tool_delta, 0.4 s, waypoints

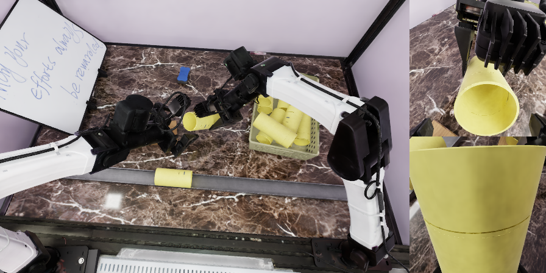R 25 617 372, -65 75 -15, -41 -18 89, 52. L -45 576 329, 68 54 50, 59 -1 -80, 90. Camera 724, 2 89 46, 100 -2 0

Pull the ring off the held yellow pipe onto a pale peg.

R500500500500500500460 L516503510500504500501
